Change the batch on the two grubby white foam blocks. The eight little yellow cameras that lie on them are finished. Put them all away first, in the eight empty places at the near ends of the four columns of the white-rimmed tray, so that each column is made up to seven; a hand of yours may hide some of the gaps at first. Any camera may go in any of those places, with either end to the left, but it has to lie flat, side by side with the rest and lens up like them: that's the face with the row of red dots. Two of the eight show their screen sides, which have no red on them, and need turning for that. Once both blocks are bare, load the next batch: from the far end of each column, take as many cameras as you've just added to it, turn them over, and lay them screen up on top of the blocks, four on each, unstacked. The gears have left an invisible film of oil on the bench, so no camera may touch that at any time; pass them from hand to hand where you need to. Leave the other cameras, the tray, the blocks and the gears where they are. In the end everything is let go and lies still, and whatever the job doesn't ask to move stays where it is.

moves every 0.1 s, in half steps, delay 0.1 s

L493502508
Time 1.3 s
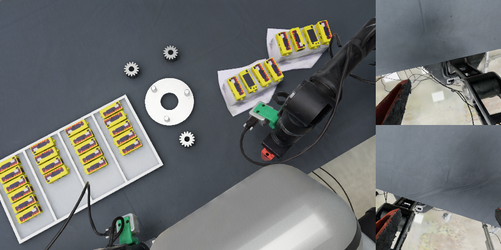C580 R555698272501599485568510573086 L481703210526597498590476537087

R496500502 L477508528500500507500
R496500502 L451514557499498513500
L426514584501496519500
L406508607501494522500
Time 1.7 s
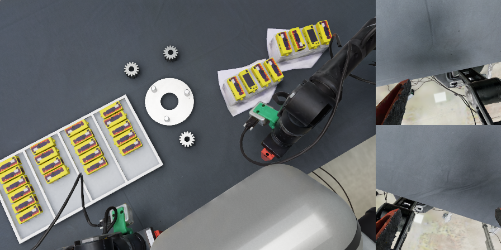C580 R555698272501599485568510573086 L474705216521598497590481538087

L390496619501494522500
L379482626501492522500
L376468622502490520500
L379456613503488515500
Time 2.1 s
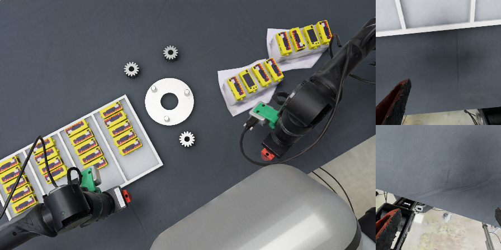C580 R555698272501599485568510573086 L453705238508600497590494543087

L389448600505490512500
L404446583504490509500
L430454561503492506500
L459468539502496504500
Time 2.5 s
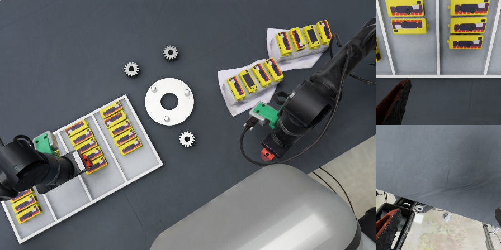C580 R555698272501599485568510572086 L434698253502600498588499548087

L486482517
L499492506
L503498502
L503498502
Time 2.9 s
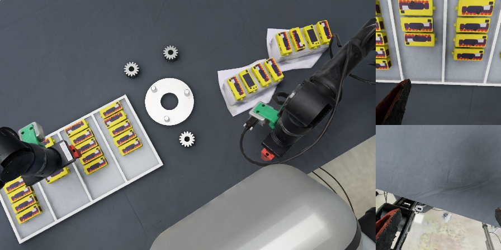C580 R555698272501599485568510573086 L428694258500600500586500551087

L503498502
L503498502
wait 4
R500502507500506500500
R498504527499522495500
R498510555497546489500
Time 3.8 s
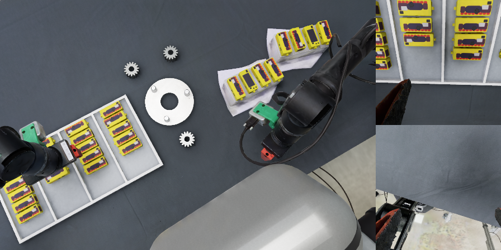C580 R555698272501599484570510571086 L428694258500600500587500550087

R501514586496568486500
R508512613496588486500
R520510637496602486500
R537506655498612487500
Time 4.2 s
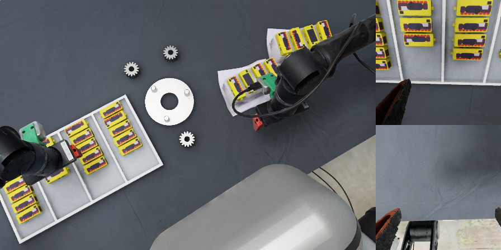C580 R554701288502598480596504529086 L428694258500600500587500550087

R555500668496620491500
R574490672496622495500
R594484670498620499500
R605478658499612502500
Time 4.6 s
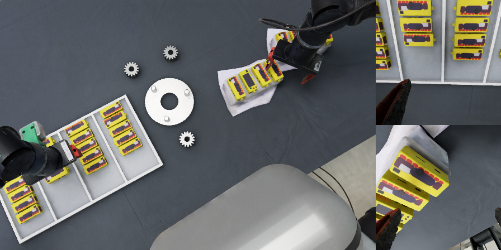C580 R564701319491597479587498451086 L428694258500600500587500550087

R612474638500600504500
R605474614501584505500
R588476583501564505500
R559484550501540505500
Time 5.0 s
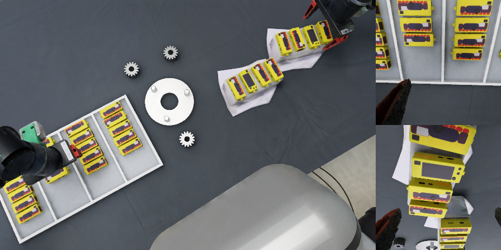C580 R582697344478597489540499409086 L428694258500600500587500550087

R526490522501518503500
R509496508
R501496503
hold
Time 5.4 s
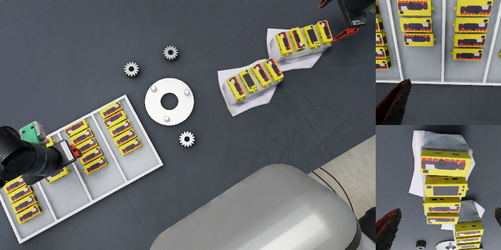C580 R588695349475597492528500404086 L428694258500600500587500550087

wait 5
R511508502501502503500
R519516504499502506500
R526522503498504508500
R529524503497504505500
R525526501497504505500
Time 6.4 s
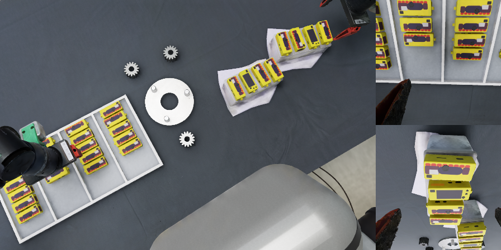C580 R590697350470595492527501404086 L428694258500600500587500550087

R521528500498504508500
R521530500497504510500
R519520499498504503500
R514524499498504503500
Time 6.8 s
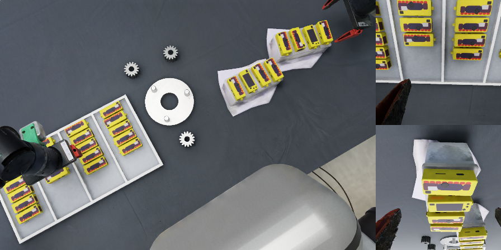C580 R593701351464593492525501403086 L428694258500600500587500550087

R508528498498504508500
R511530497495504509500
R506526497
R504522498
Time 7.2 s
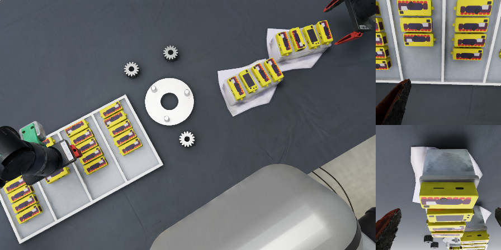C580 R595705351460591491522500402086 L428694258500600500587500550087

R498524496
R499526497
R500526496
R500524496
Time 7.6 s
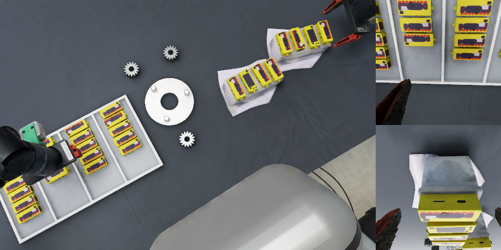C580 R595709351459591491522500402086 L428694258500600500587500550087

R499516497498500499486
R499510497498500499486
R499506497500498500492
R500504496
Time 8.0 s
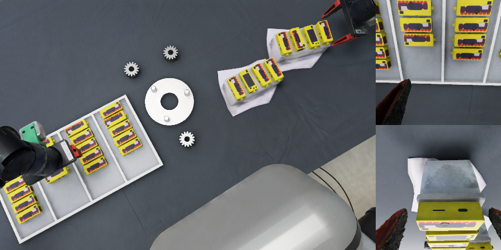C580 R595711351459591491522500402074 L428694258500600500587500550087

R499504497
R499504497
R499504497
hold
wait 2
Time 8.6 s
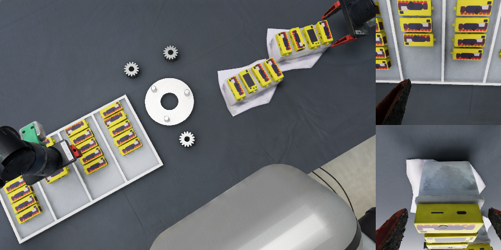C580 R595711351460591491522500402073 L428694258500600500587500550087

R500502500
R500506500
R500504500500500500473
R500502500500502500473
R502500501501502498484
R502500501501500498487
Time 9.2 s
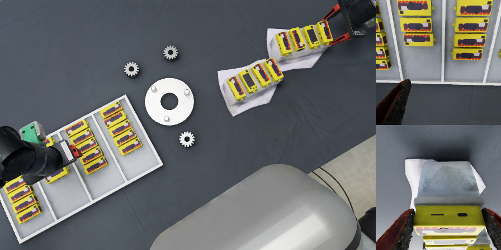C580 R595712351460591491522500402060 L428694258500600500587500550087

R502500501500500500487
R502500501500500500487
R500488500 L506492510499490497500
R500476500 L514484520499478495500
R501460498 L524470539498470492500
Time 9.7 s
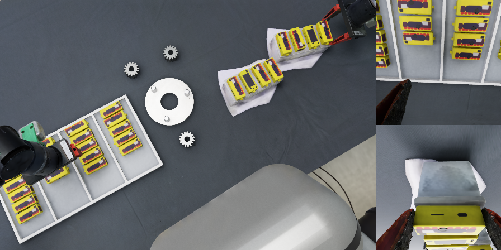C580 R595712350460591491522500402060 L429694259502600499584499554087

R503450502 L530460552499466490500
R499460502 L527464550500474493500
R492472502 L520474537500482496500
R488480497 L518480529500484496500
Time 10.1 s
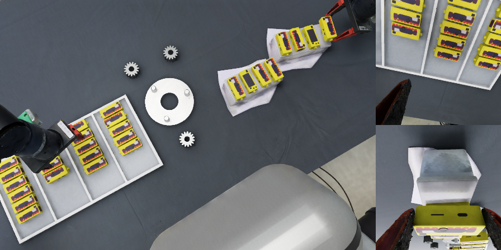C580 R594705350460591490522500402060 L433688266507600497571497570087

R488482497499498502490 L517482526500484496500
R489484498 L516482525500486496500
R469470494497498501490 L522472538499478495500
R449454489497496501490 L528462551498468492500
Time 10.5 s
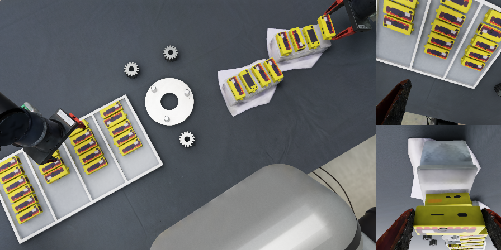C580 R592702350460591490522499403060 L436684271511599497561495579087

R436446486498492503490 L535456559499464490500
R432446486498492503490 L537454560499464490500
R434448487498494503490 L537456560499464490500
R434446487501492503490 L537454560499464490500
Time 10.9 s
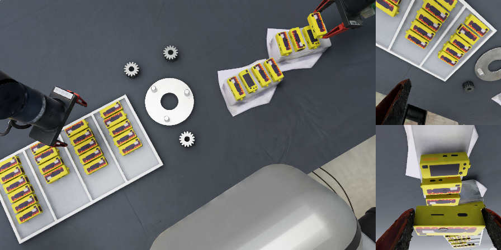C580 R581693347459590486525496403060 L441677281518598499538494592087

R435446485499492502490 L538456559499464490500
R433446484498492503490 L537456560498464492500
R432446486498492503490 L538456559498466492500
R433446484498494503490 L538454559499466490500
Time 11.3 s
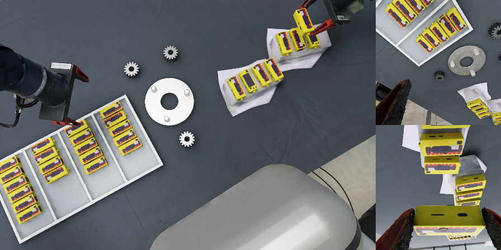C580 R570684344459590483529495404060 L447669291524597502511495599087

R433446484498494503490 L538454559499464490500
R434446483498492503490 L535456559499462490500
R433446484496492502490 L538456559499464490500
R432446482497492501490 L539456557499464490500
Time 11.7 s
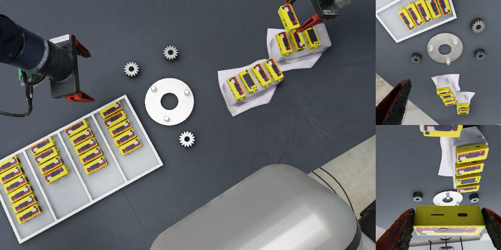C580 R558674341458589480532494405060 L453661302530595507484498599087

R431446483499492502490 L540454558498464492500
R432446482498492503490 L539456557498466492500
R448458486498494503490 L533466547500470493500
R462468490499494502490 L525476533500474493500
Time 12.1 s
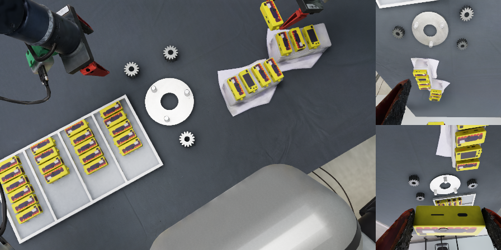C580 R546665338458588477535493407060 L459653313533593514459502591087

R482482494 L514488515500486496500
R494490499 L505494507
R500496500
R502496501
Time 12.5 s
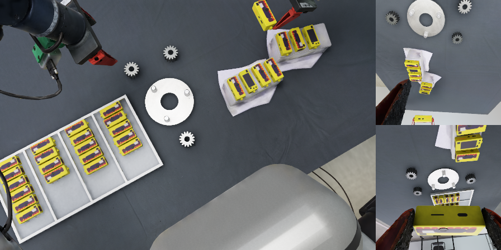C580 R542663337458587476538493408060 L461650316534593516451503587087

R500496500
hold
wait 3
R492500502
R464498507501498498490
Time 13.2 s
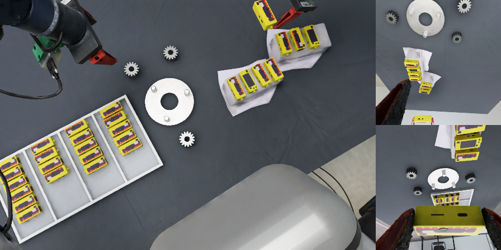C580 R542662337458587476537492408060 L461650316534592517451503587087

R424496507502494497490
R382494504504490493490
R351494495507488492490
R326494481508486491490
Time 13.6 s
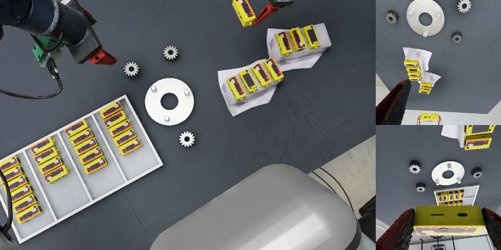C580 R528662339461589476538491408060 L461650316534592517451503587087

R314494462509486492490
R308492444508486493490
R317492429508484493490
R333496422510486494490
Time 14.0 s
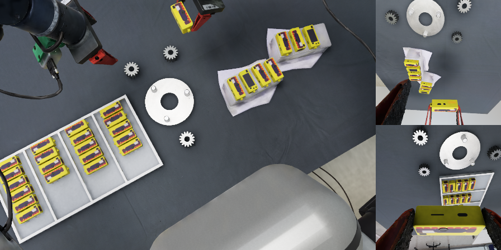C580 R495660333468592478543493410060 L461650316534592517451503587087

R359498421509488496490
R392498431505490499490
R434500455503494499490
R472500481
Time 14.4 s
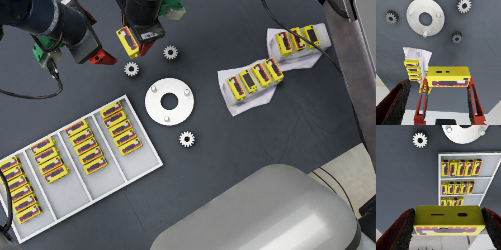C580 R471660319472594479549495413060 L461650316534592517451503587087

R491500499
R498500503
R500500504
hold
